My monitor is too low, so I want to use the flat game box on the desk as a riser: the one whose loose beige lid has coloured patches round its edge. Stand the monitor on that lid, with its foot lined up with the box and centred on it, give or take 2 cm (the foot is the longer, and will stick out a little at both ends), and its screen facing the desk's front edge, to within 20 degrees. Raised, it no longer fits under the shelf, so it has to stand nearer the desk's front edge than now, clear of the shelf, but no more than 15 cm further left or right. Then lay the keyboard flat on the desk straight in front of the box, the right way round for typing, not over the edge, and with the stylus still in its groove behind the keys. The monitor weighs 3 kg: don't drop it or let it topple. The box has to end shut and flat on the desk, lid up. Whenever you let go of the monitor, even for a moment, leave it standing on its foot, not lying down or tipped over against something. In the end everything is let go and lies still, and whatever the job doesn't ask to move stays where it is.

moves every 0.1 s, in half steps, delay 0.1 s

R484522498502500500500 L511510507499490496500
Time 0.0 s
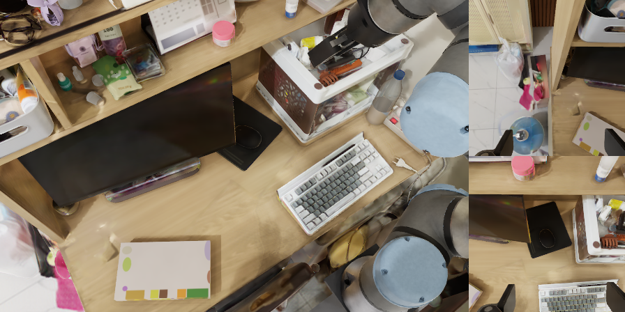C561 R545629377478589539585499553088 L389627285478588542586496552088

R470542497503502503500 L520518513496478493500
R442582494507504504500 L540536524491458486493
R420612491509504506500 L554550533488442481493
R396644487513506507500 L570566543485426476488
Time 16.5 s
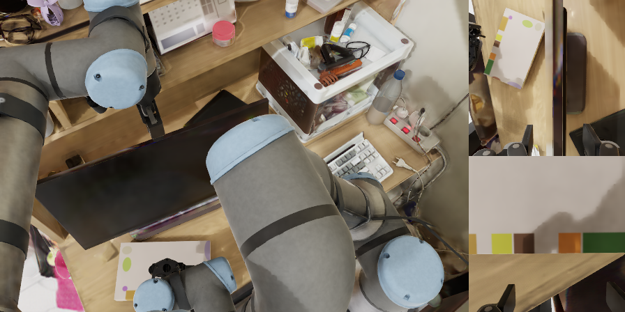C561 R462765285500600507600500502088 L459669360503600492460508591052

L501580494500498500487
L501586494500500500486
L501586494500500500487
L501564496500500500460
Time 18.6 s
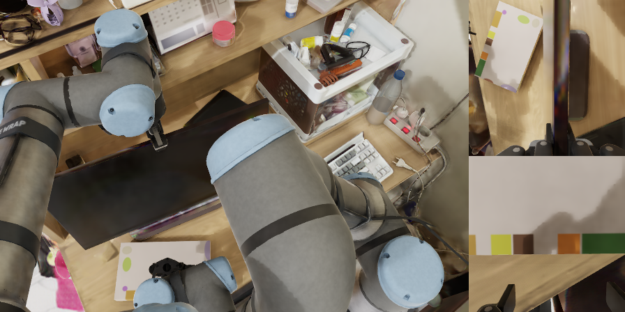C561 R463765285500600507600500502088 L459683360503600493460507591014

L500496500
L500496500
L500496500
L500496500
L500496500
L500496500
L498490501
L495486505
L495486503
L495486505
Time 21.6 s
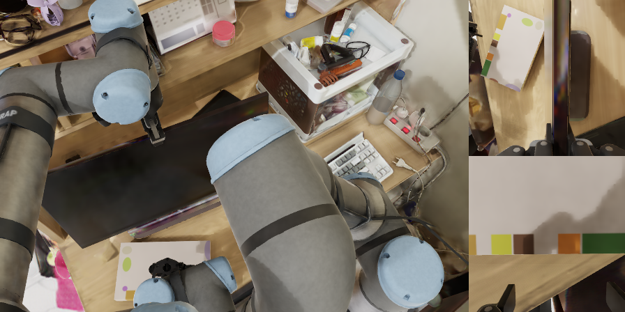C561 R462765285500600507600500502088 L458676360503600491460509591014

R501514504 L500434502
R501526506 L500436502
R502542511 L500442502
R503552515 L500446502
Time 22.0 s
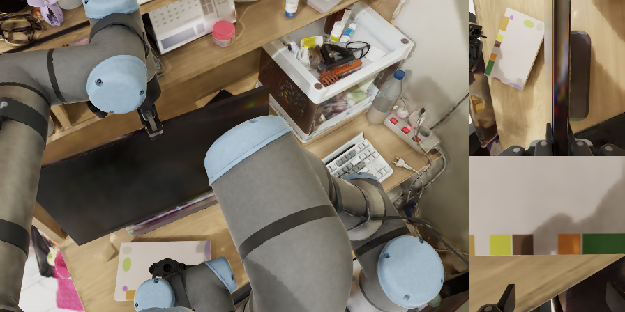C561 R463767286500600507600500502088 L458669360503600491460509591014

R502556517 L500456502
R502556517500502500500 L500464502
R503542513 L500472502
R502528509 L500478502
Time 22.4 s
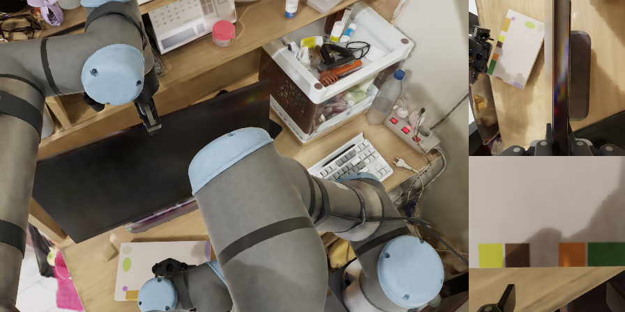C561 R463773287500600507600500501088 L458666360503600491460509591014

R501516506 L500482502
R499508504 L500484502
R500504502 L500486502
L500488502
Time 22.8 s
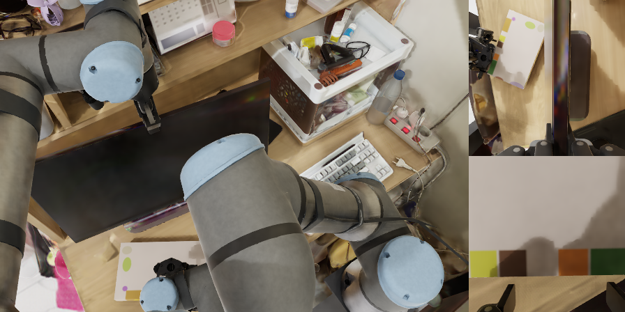C561 R463775288500600507600500501088 L458665360503600491460509591014

L500488502
L500488500
L500488500
R500498508 L500488500
R500498516 L500488500
R504498528500496500500 L498490500
R506498536502492500500 L496490499
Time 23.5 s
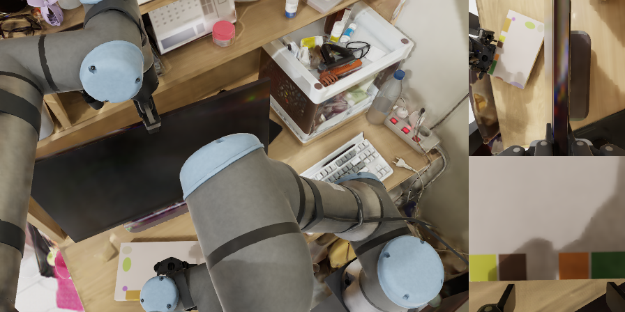C561 R463776290500600507600500501088 L458665360503600492460509591013

R510500554508484500500 L495490497502498500490
R514500569514478501500 L493490496502496500490
R515500584520470503500 L489490493502494500490
R516500594524466504500 L488490491502492500490
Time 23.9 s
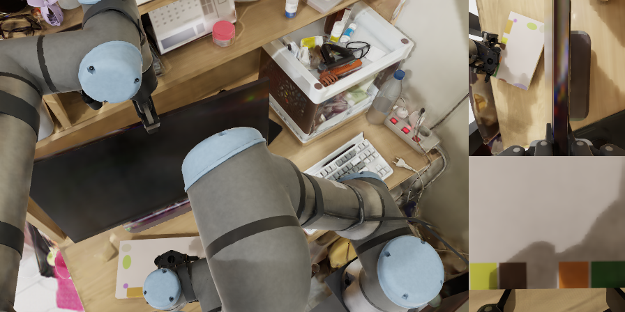C561 R464776296499599511600500508088 L458665360503600492459509591013

R515502602528464505500 L484490488502490500490
R512502606528464505500 L482490488504490501490
R507502609530462505500 L482490488504490501490
R503502608529462507500 L480490487504490501490
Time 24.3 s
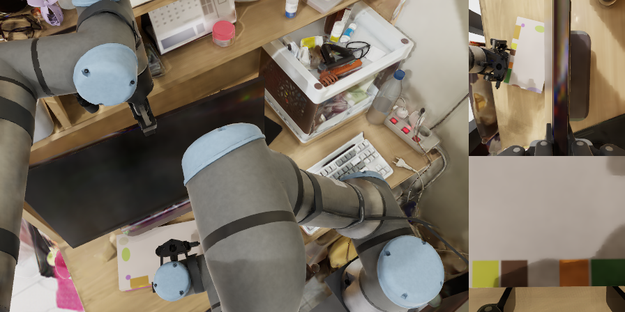C561 R465776308495598521597501523088 L456665358503600492456509589013

R499502609531462507500 L482492488502490500490
R495502608531462509500 L482492488502490500490
R490502609530464511500 L484492490502490500490
R485500607530464511500 L486492490502492500490
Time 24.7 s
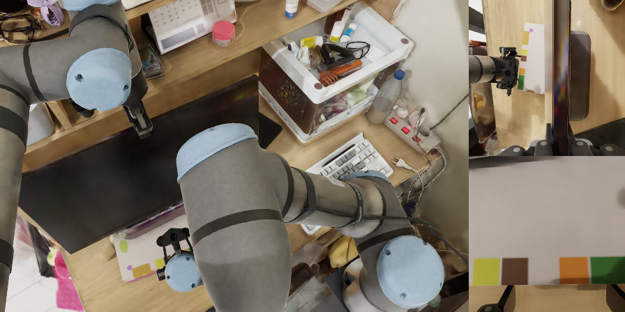C561 R464776321487594532592500538088 L453665357503600492452509587014

R480500600528470513500 L489490493502494500490
R478500591528476513500 L491490494
R478500575522484511500 L495490497
R480500559519490509500 L497490497
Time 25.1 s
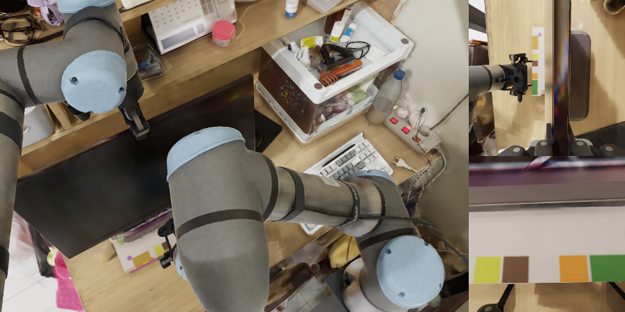C561 R462776333477589540587500549088 L452665356503600492450509586014

R484500539513494507500 L498492500
R490500524509496504500 L498492500
R495500513 L500492500
R499500506 L500492500
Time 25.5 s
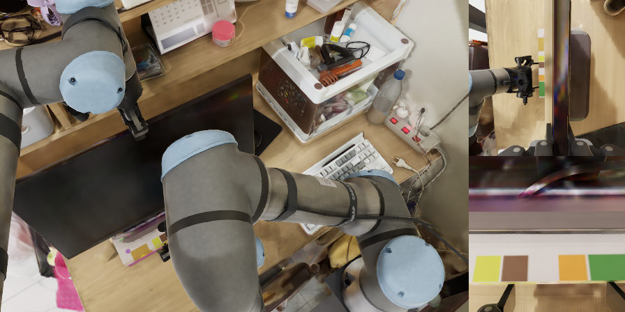C561 R460776337474586544586500551088 L452665356504600492450509586014

L500492500
L500492500
L500492500
L500492500
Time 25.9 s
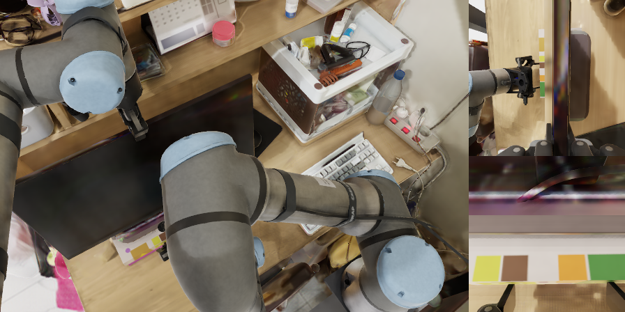C561 R460776338473585545586500551088 L452665356504600492450509586014

L500490500
R519478480493496496500 L500490498
R536454461488492491500 L500490498
R579424453480482487500 L499490496
R615400451477472484500 L498492493
R651402487481458485492 L495492488
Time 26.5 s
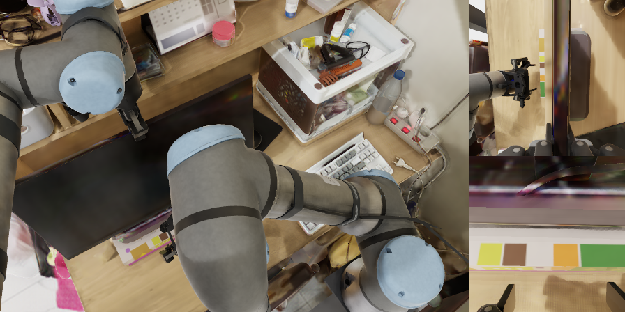C561 R466770334475589539583499555088 L452665355504600492450509586014

R677412526484448488492 L493492486502498500490
R691426560490442491486 L492492484
R700436583493436494486 L490492481
R704440594495434495485 L489494479
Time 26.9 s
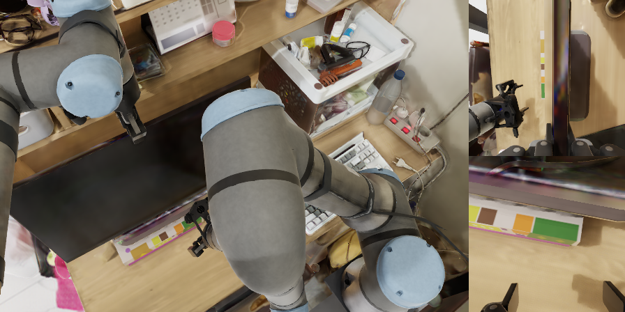C561 R490759339472592526566499575078 L451665353504600492449509586014

R705442598497434495488 L487496476
R706446601497432495487 L486496474
R706448603497432497489 L486498474
R708454603497432497489 L486500474
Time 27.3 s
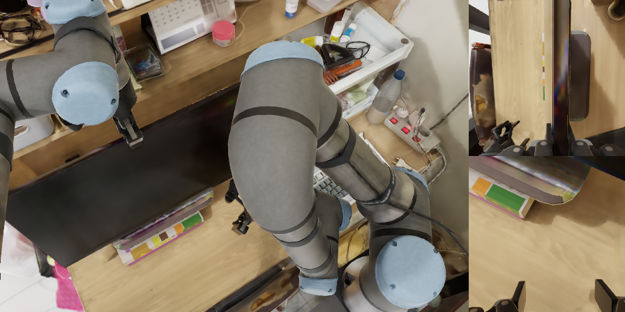C561 R512754350469594517546499589068 L449665350504600492449509585014

R709458606499432498492 L486502474
R711464608499432498492 L486502474
R712468611499432498494 L486504474
R717474616499432496494 L487504476
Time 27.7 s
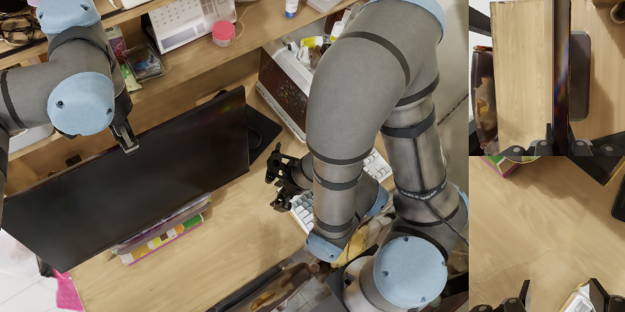C561 R536750362468595507520499598059 L448666347504600492449509585014

R720478619499430496500 L489504479502498500490
R726484622499430496500 L490502481
R728490622501430496500 L491502486
R728496622501430494500 L493500488
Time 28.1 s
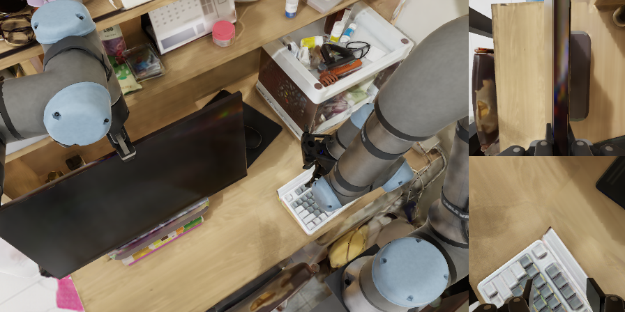C561 R560749376471596498492500600055 L446668344504600492448509585014

R726500620501432494500 L496500493
R720504619501434494500 L497498495
R719508616502434492500 L499498498
R710520612501442494500 L498500500
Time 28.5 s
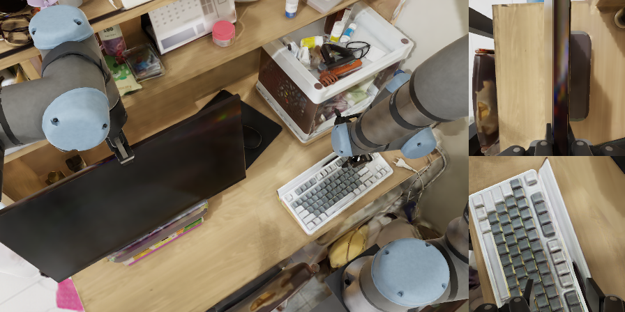C561 R587749391475596491464499593055 L446668343504600492448509585014

R702532608501448494500 L500502500
R684552600499462496500 L500504500
R669568592499474496500 L500506500
R643574580500484498500 L500504502
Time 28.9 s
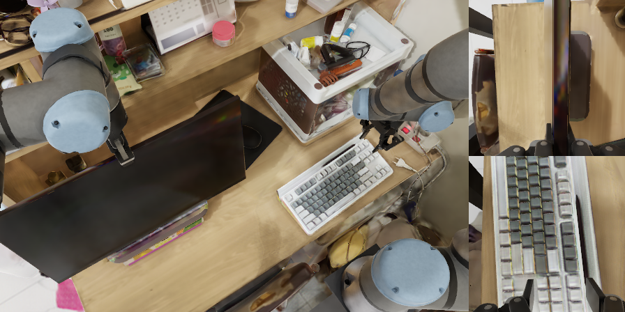C561 R610754404480597487446500584055 L446669343504600492448509585014

R625578569500492500500
R589558550
R558540532
R533522518
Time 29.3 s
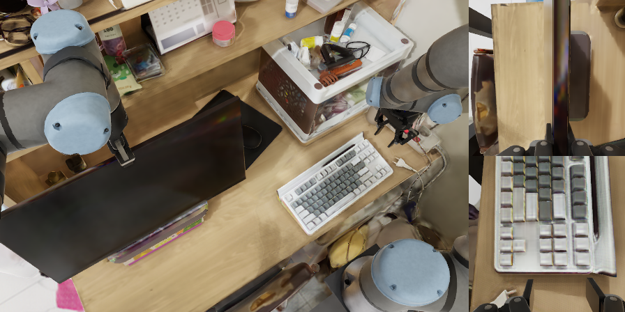C561 R624762412480597486443500582055 L446670343504600492448509585014

R517510508
R509504504
R504500501
hold
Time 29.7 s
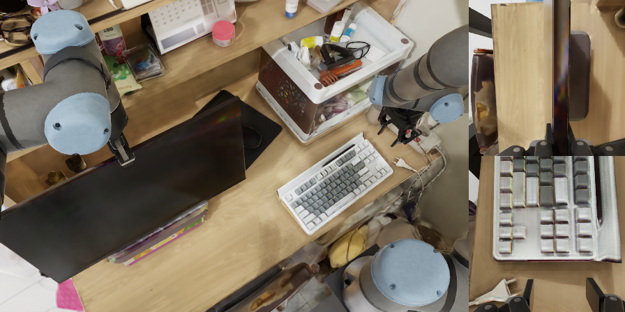C561 R626764413480597486443500582055 L446670343504600492448508585014

hold
hold
hold
hold
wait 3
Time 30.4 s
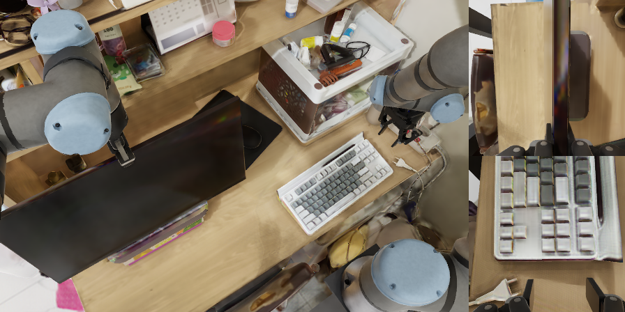C561 R626764413480597486443500582055 L446670343504600492448508585014

hold
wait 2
R500516502 L500500500502500500540
R498528501 L500502500502500500540
R495548503 L500484500502500500540
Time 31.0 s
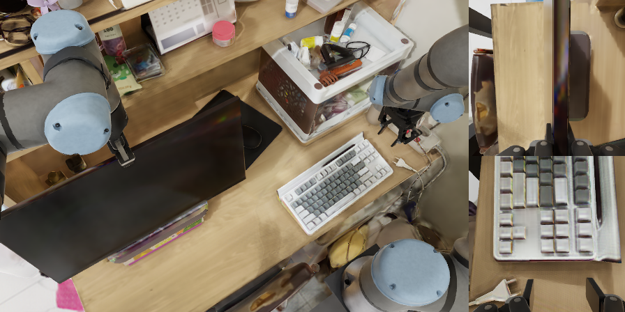C561 R626764413480597486443500582055 L446670343504600493448508585014

R495562503500498500500 L500464502502500500540
R493570504 L504432493500500500534
R493576504 L507402489500500500520
R493572502 L521394466500500500506
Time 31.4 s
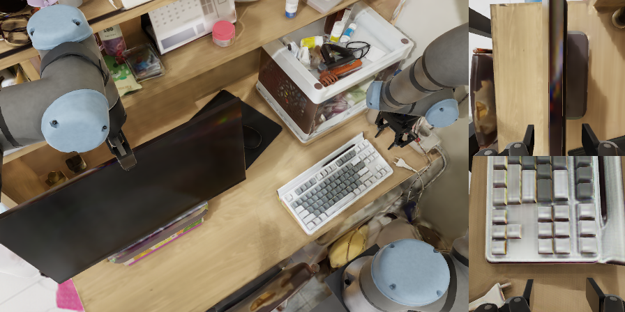C561 R625771413480597486443500582055 L446665343504600493448508585054

R493566502 L533394446
R490550498 L538410437
R485534492 L540426438
R482520489 L530450452
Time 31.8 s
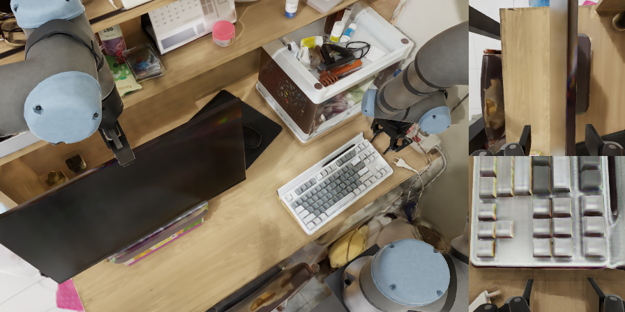C561 R624778414480597486442500582055 L449653338503600493448507585056

R479512485 L520470468
R471508477 L513484480
R464506471 L509492490
R452504460 L506496493
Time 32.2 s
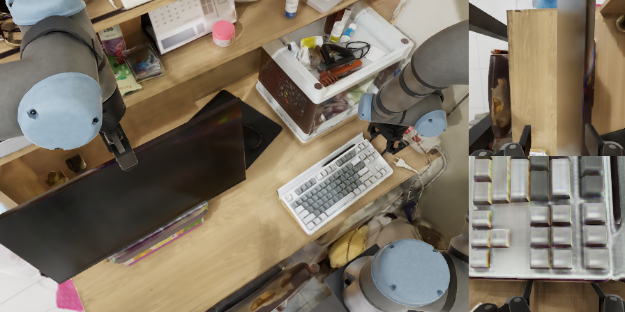C561 R621779412480597486442500582055 L451649334503600494448507585056

R440502451 L505500497
R431500444 L503500497
R426500439500502500500
R423500436
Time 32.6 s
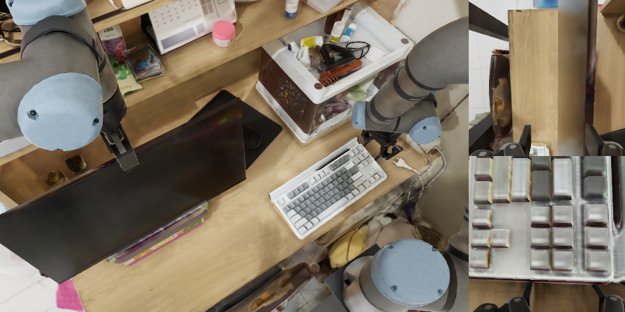C561 R614779406480597486442500582055 L451649334503600493448507585056

R423500434500506500500
R424500432500506500500
R422500432500508500500
R422500432500508500500
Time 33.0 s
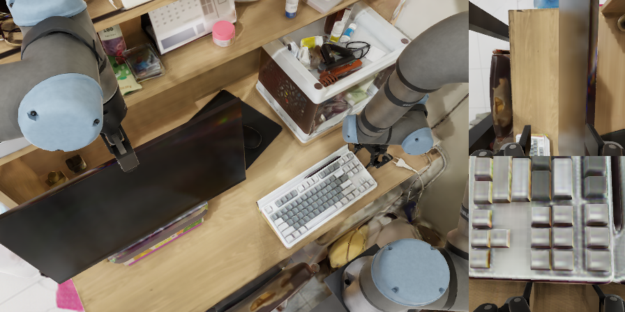C561 R605779398480597487444500583055 L452649333504600493448508585056

R422500432500508500500
R421500434500508500500
R421500434500506500500
R421500436500506500500
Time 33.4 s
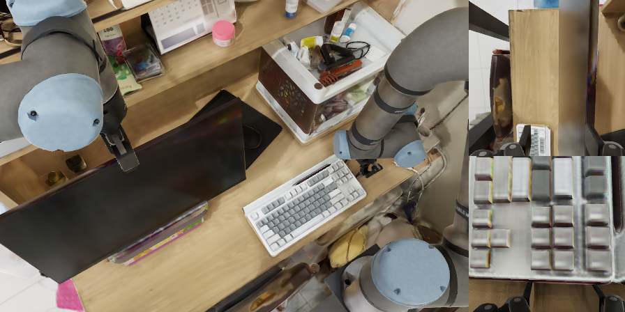C561 R595779391480597488447500585055 L452649333504600493448508585056

R420500438
R431500446498504500500
R439500454
R458500467
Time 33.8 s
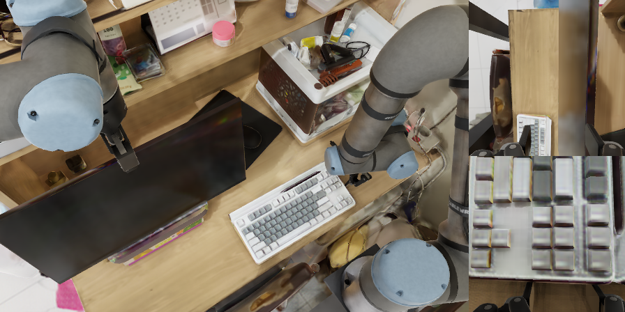C561 R586779384480597488449500586055 L452649334504600493448507585056

R475502477
R487502487
R494502490
R498502493
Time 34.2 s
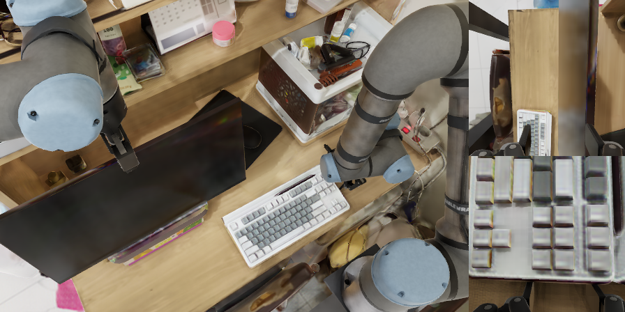C561 R583779382480597488449500586055 L452649334504600493448507585056

R499502494
R499502496
R499504496
R501504496
R486502490
R473502485
R451502474
R435502464
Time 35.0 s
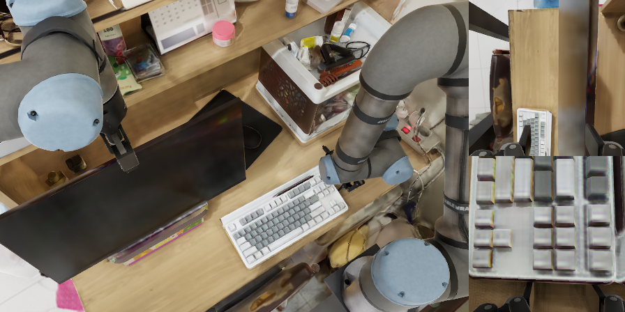C561 R581779380480597488449500586055 L452649334504600493448507585056

R420502454
R409500449
R404500446
R401500443
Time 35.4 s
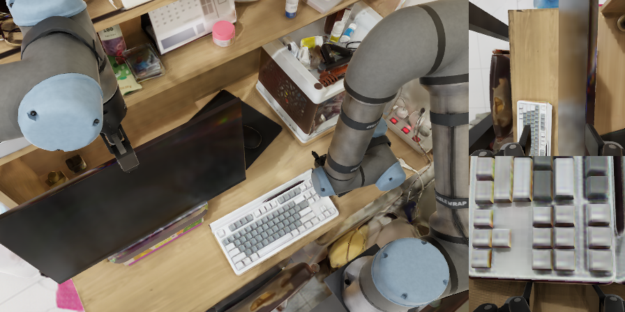C561 R571779375480597488449500586055 L451649334504600493448507585056

R500500500
R500500500
R520500511
R520500513
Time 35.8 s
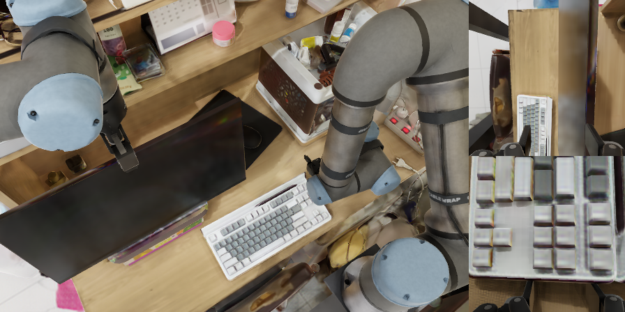C561 R569779373480597487449501586055 L451649334504600493448507585056

R512498511
R506498508
R504498507
R503498505
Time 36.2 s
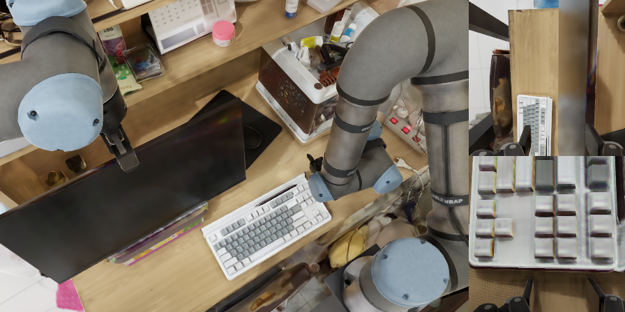C561 R570779374480597487449501586055 L451649334504600493448507585056

R501500504
hold
hold
hold
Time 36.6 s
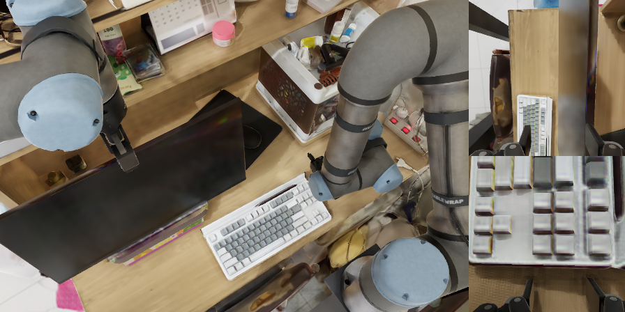C561 R570779375480597488449500586055 L451649334504600493448507585056

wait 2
R493500494
R488500491500502502500
R482500488
R479502483
R474502479
R468502478
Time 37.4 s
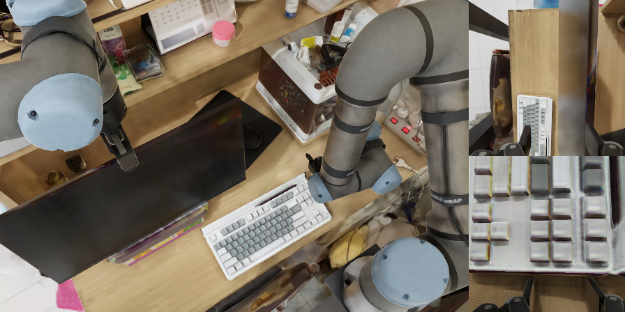C561 R568779374479597488450500586055 L451649334504600493448507585056

R458500471
R448500467
R439500463
R436500460500498500500
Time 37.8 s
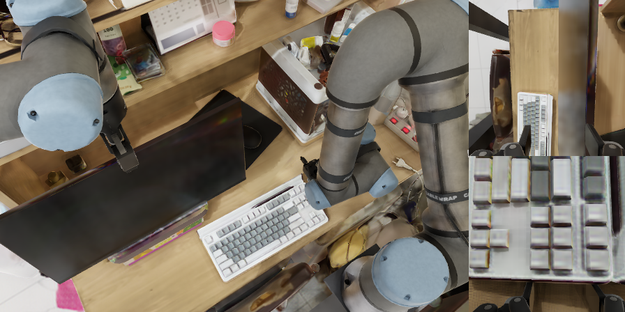C561 R563779371479597488450500586055 L451649334504600493448507585056

R432500459
R432500459
R432500459
R432502459498496500500
